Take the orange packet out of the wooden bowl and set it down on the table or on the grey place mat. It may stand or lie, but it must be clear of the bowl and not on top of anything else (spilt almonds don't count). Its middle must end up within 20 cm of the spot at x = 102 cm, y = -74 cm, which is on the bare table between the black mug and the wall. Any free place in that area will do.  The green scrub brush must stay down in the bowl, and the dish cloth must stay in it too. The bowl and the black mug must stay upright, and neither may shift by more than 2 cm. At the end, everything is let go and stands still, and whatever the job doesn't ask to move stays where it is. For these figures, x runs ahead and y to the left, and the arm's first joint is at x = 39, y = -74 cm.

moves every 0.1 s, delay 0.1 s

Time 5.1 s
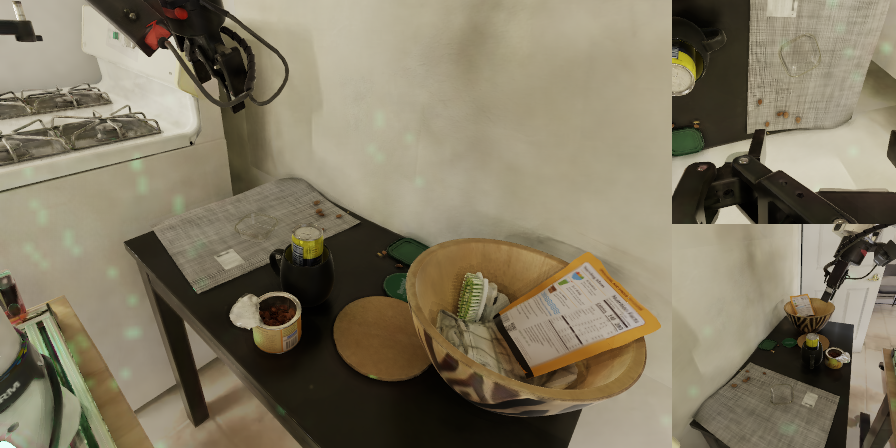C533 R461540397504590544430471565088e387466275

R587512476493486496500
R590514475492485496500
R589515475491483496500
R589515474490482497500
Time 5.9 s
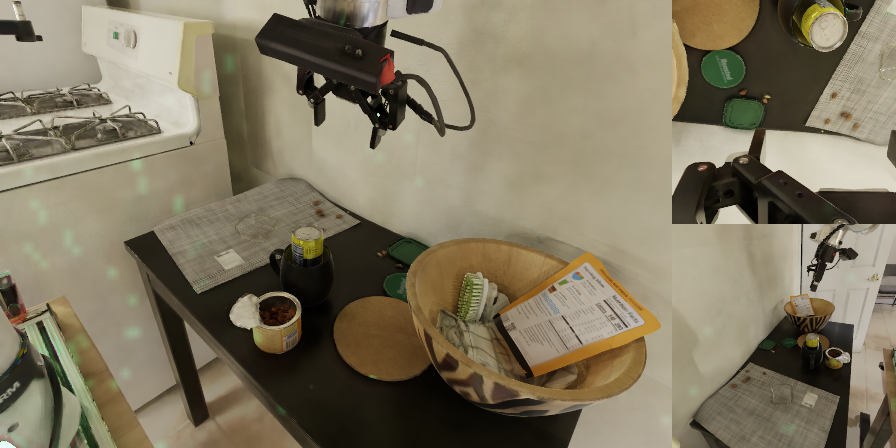C533 R510549380500594534412484545088e411456297

R587516478489479497500
R587516480490479497500
R588517480491480497500
R589518479491480498500
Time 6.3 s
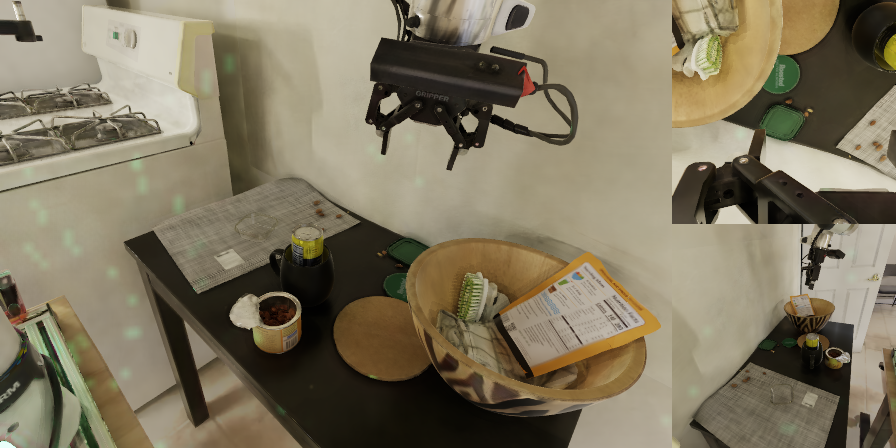C533 R537554370500597524404493526088e429459316

R590519476491481498500
R590520475492482498500
R590522475493484498500
R589523475494485499500
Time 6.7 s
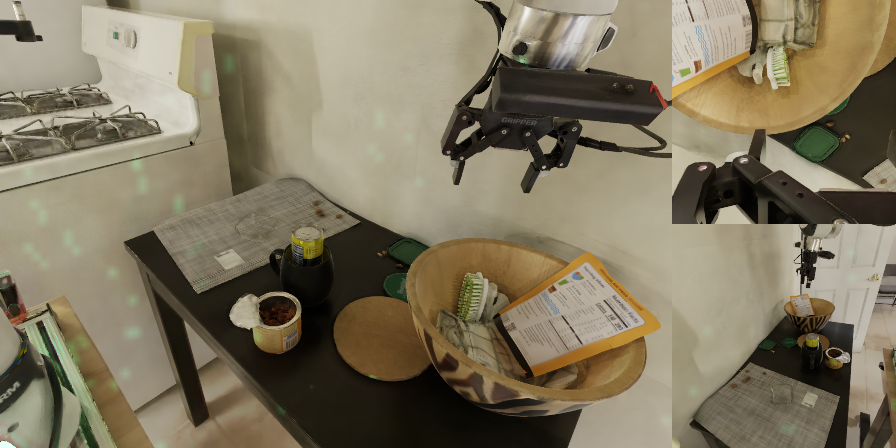C533 R559559362500599517401498512088e444466329

R585525477495486499500
R581526478496488500500
R569526482498491500500
R560525485499494501500
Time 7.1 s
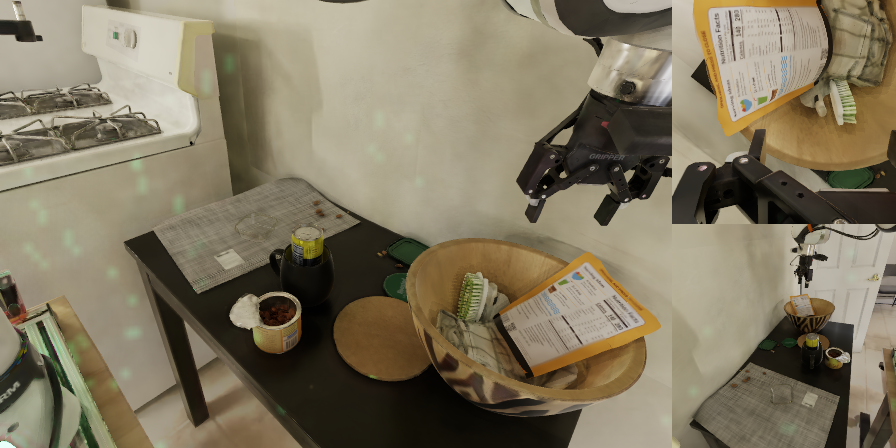C533 R582567353500599511400500502088e462481334

R544521490500496501500
R533516494501497501500
R520508500502497501500
R511502504502497501500
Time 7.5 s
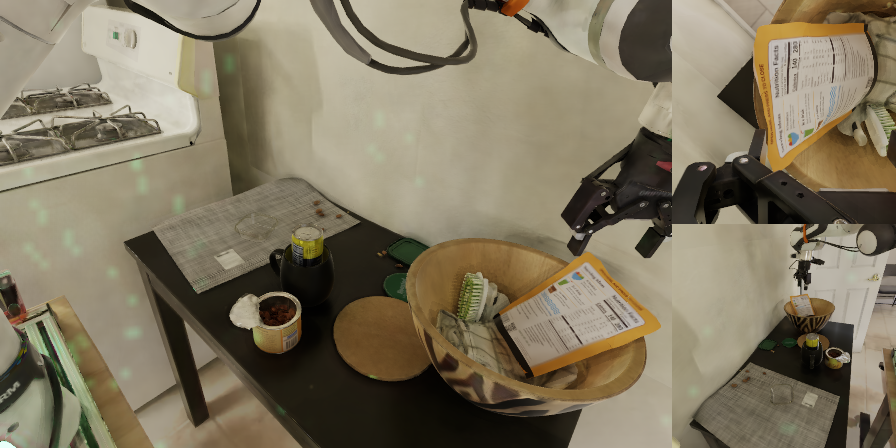C533 R595575347500600509400500500088e474495333

R506497506502497501500
R503495506502498501500
R502496505502498501500
R501497503503498501500
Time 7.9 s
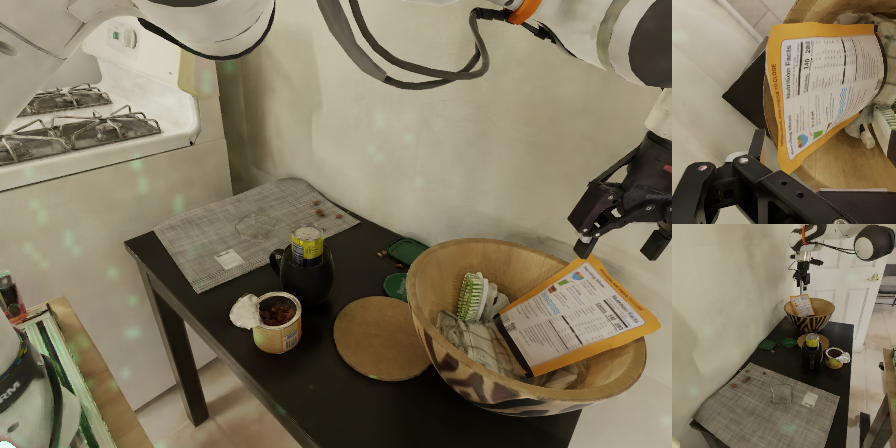C533 R596575348500600509400500498088e476498332

R501498502
hold
hold
hold
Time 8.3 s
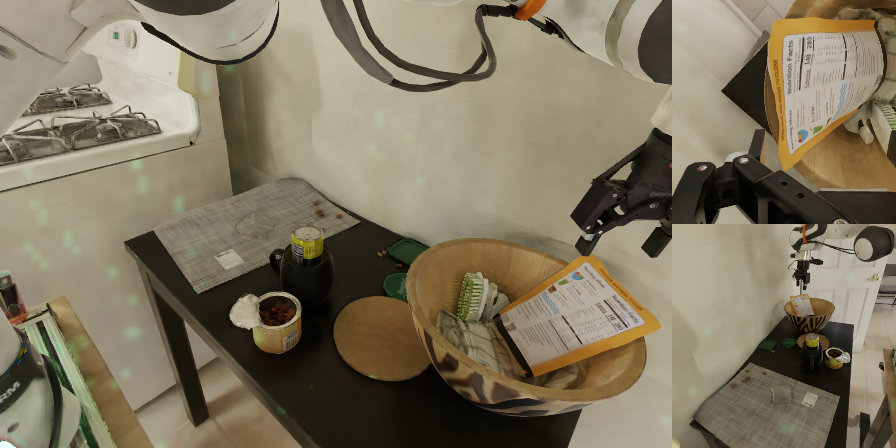C533 R596574349499599511400499497088e477499331

hold
hold
hold
hold
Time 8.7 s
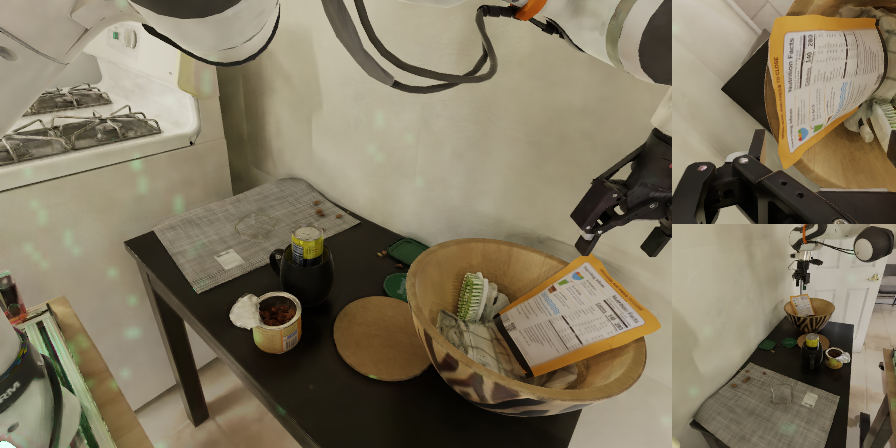C533 R596574349499599511400499497088e478500331

hold
R502507497499500499500
R505513494499499498500
R507522493499499497500
R509528492500498496500
R508531494500499496500
R505531496500499496500
